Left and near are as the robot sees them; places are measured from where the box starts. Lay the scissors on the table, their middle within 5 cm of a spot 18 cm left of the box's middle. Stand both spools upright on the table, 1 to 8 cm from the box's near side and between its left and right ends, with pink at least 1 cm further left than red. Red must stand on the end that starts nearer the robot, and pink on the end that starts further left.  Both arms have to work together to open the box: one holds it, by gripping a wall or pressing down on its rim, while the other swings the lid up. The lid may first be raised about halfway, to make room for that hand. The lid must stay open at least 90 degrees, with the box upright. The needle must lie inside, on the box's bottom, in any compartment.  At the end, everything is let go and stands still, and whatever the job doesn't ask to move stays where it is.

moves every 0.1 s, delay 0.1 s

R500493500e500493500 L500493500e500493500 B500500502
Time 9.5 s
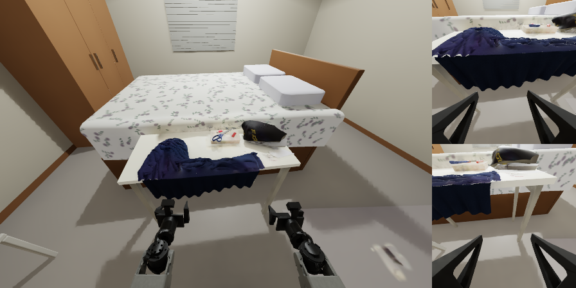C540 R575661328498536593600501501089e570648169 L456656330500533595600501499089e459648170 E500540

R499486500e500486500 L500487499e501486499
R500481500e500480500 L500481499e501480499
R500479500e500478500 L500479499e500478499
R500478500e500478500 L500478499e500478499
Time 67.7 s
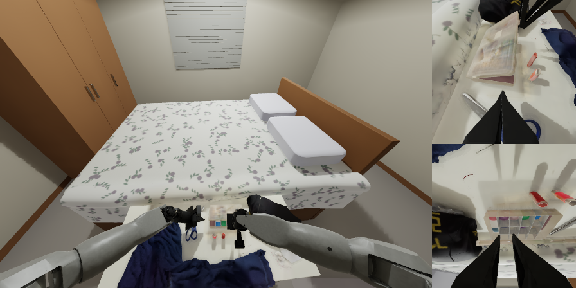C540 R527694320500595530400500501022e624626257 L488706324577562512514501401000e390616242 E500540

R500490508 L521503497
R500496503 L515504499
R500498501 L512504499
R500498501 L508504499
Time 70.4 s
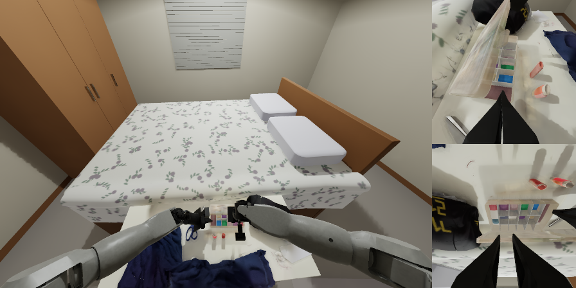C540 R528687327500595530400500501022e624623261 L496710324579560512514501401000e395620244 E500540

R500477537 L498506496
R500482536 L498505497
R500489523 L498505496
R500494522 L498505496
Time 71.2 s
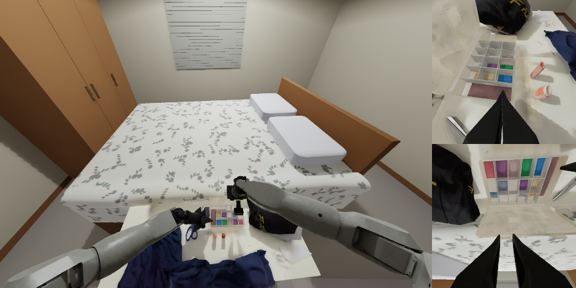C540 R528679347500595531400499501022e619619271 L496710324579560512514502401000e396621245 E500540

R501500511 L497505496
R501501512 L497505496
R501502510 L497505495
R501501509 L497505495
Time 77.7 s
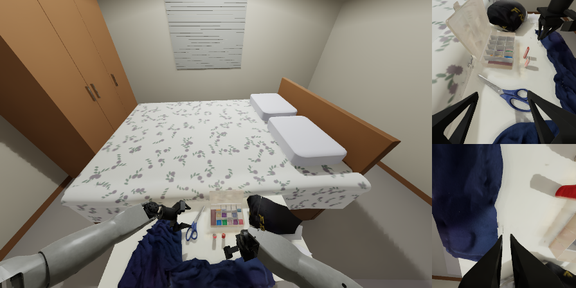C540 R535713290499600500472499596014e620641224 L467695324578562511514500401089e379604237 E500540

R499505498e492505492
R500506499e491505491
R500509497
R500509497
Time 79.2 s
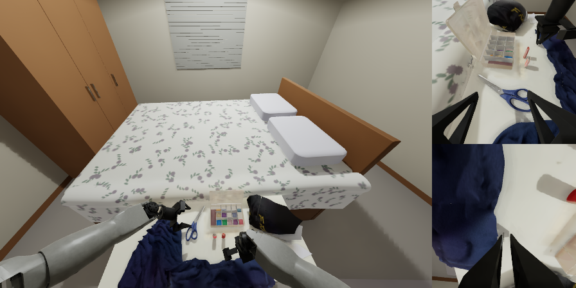C540 R535718290499600500472499596014e617644221 L467695324578562511514500401089e379604237 E500540

R500503498
R500503499
R500503499
R500502499e494503494
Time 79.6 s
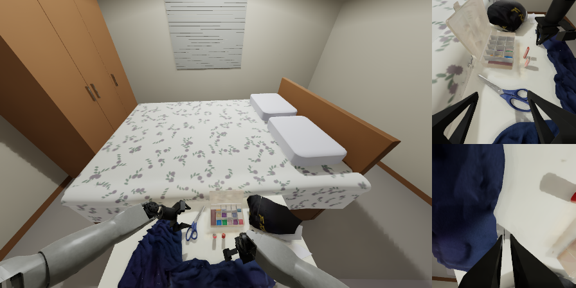C540 R535718289499600500472500596014e616644220 L467695324578562511514500401089e379604237 E500540

Re494502494
R499503498
hold
hold
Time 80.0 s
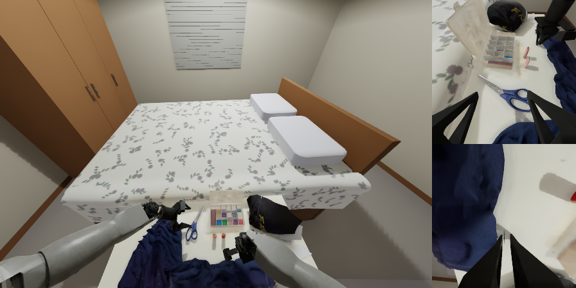C540 R535718289499600500472500596014e615644219 L467695324578562511514500401089e379604237 E500540

R500501500
R500500500
R500500500500500499495
R501501500500500499495
R500501501501500500494
R499501502501500500495
R499501504502500500495
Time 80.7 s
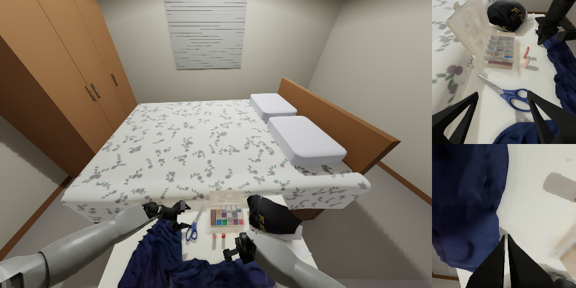C540 R536718288500600497472502596001e615644219 L467695324578562511514500401089e379604237 E500540

R499500505
R499501505
R500501505
R500500505502500500505
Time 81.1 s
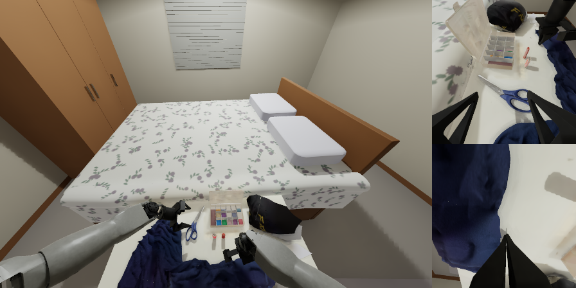C540 R535718288500600498472502596001e616644219 L467695324578562511514500401089e379604237 E500540

R500500505
R500494505
R500487504
R499467504
R500449504
R502455520502491501500
R504469534503481500500e509489531
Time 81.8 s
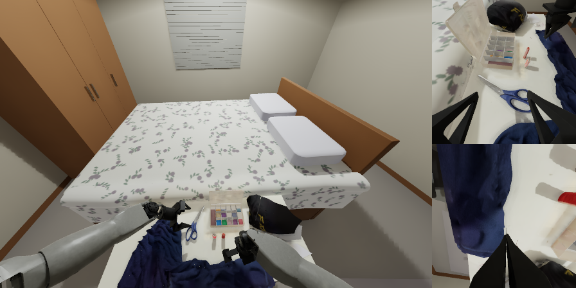C540 R534705288499600498466502594001e619642224 L467695324578562511514500401089e379604237 E500540

R506484544503475499500
R506490549503473499500
R505494549503473498500
R506493549502473498500
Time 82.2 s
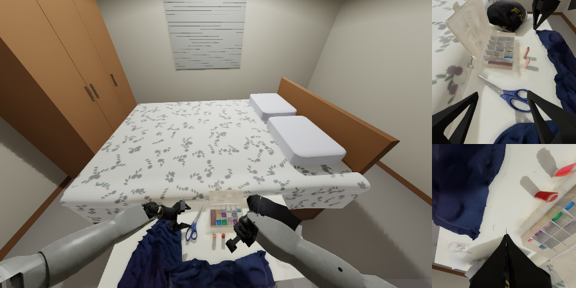C540 R536702305501600501433500574001e620638237 L467695324578562511514500401089e379604237 E500540

R504492550502472499500e501481543
R504492551503472499500e501479543
R505491552503471499500
R507491554503472499500
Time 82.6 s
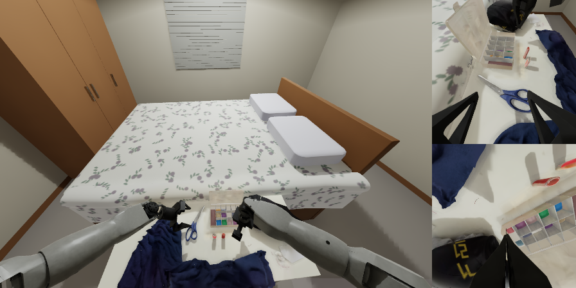C540 R538702324501600503406500535001e619631253 L467695324578562511514500401089e379604237 E500540

R505497542502479499500
R502504530502486499500
R498510514501493500500
R497515501
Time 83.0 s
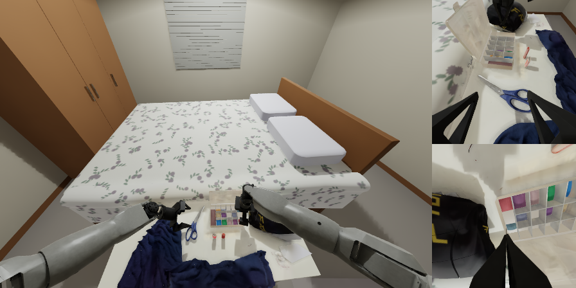C540 R540703336500600506402499519001e618628260 L467695324578562511514500401089e379604237 E500540

R498508499
hold
R499498500
R498498500
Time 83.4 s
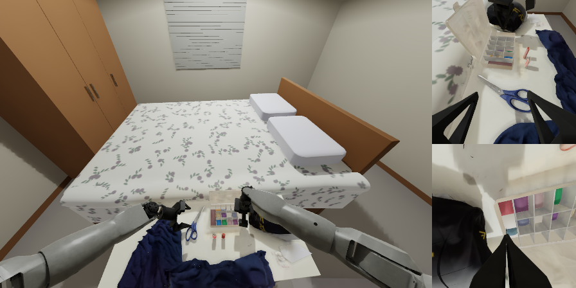C540 R540706335501600506402500519001e617629260 L467695324578562511514500401089e379604237 E500540

R498498500
R498498500
R499499500
hold
hold
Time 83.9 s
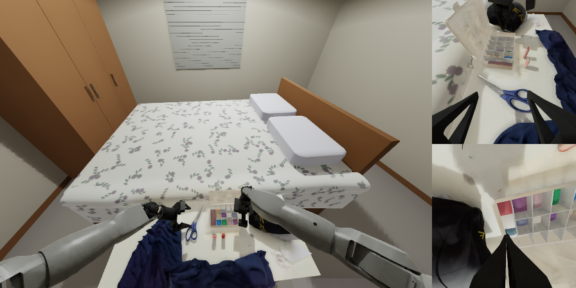C540 R539706335501600506402499519001e616629260 L467695324578562511514500401089e379604237 E500540

hold
R498503500
R496506501500500499500
R495512501
R496515500
R498515499
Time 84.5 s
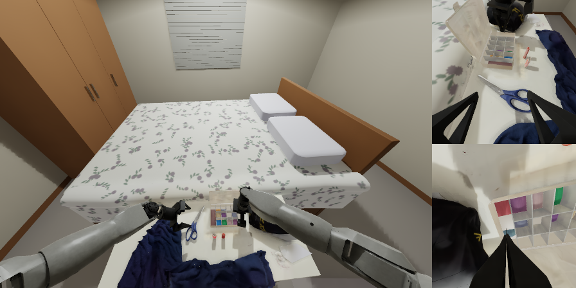C540 R537711336501600506402500518001e614630260 L467695324578562511514500401089e379604237 E500540

R501513499
R501510500
R501507501
R500503500
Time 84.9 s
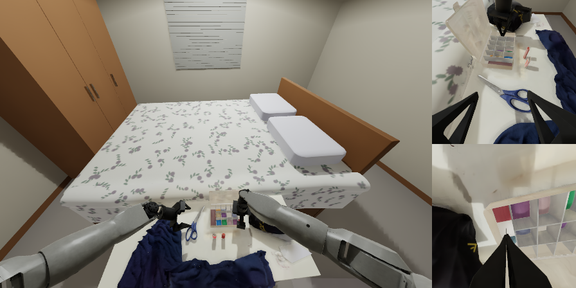C540 R538714336501600506402500519001e613631260 L467695324578562511514500401089e379604237 E500540

hold
hold
hold
R500500500500500500514
R500499500500500500508
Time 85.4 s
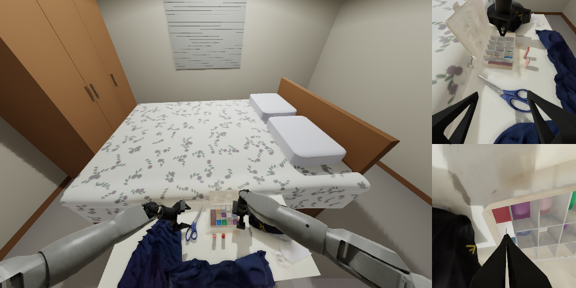C540 R538714336501600506402500519007e613631260 L467695324578562511514500401089e379604237 E500540

hold
hold
hold
hold
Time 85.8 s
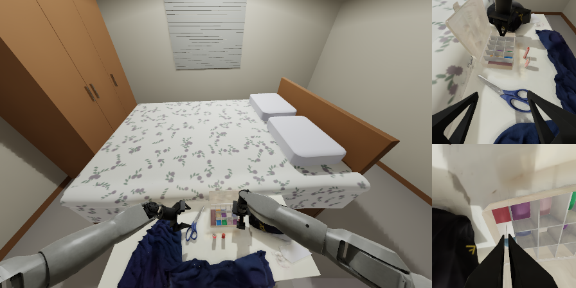C540 R538715336501600506402500519007e613631260 L467695324578562511514500401089e379604237 E500540

hold
hold
hold
R500490500
R500481500
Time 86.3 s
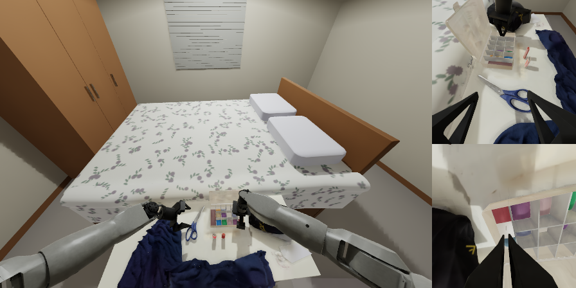C540 R538714335502600506402501518007e613630260 L467695324578562511514500401089e379604237 E500540

R500471499
R504466499
R509467494501500500523
R512471489501500500523
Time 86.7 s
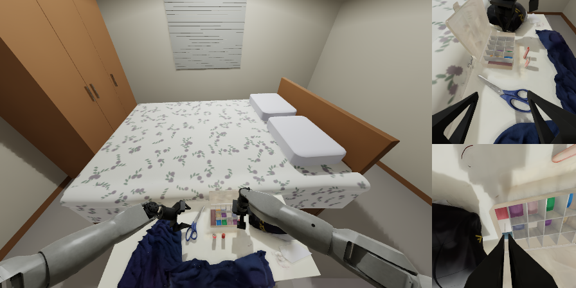C540 R537703332501600505401500517016e618629259 L467695324578562511514500401089e379604237 E500540

R514476483500500500535
R515477482500501500524
R513481483500501500526
R511485485500500500516
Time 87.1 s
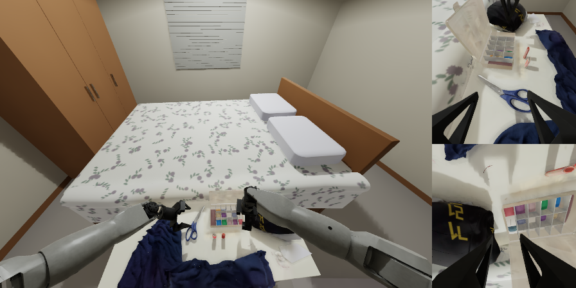C540 R542693326501600506401500517057e625626257 L467695324578562511514500401089e379604237 E500540

R508489489500500500514
R506491492500501500508
R504495496
R502497498
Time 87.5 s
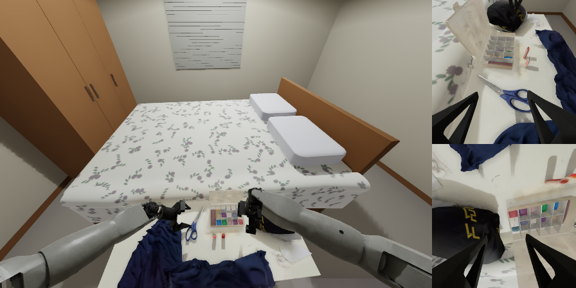C540 R544690323501600506402500517071e629624254 L467695324578562511514500401089e379604237 E500540

R501498500
hold
hold
hold
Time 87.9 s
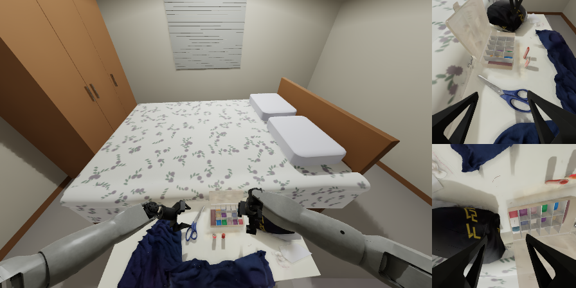C540 R544690323501600506402500517071e629624254 L467695324578562511514500401089e379604237 E500540

hold
hold
hold
hold
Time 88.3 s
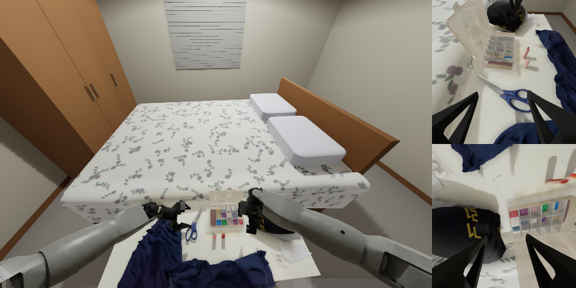C540 R544690323501600506402500518071e629624254 L467695324578562511514500401089e379604237 E500540

hold
hold
hold
hold
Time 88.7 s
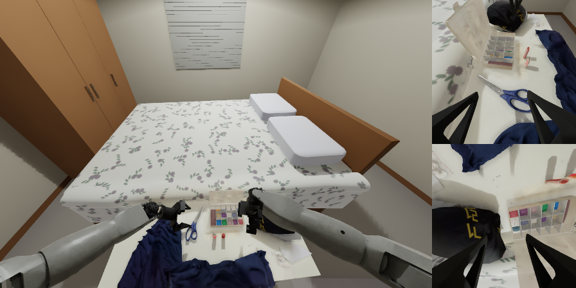C540 R544690323501600506402500518071e629624254 L467695324578562511514500401089e379604237 E500540

done
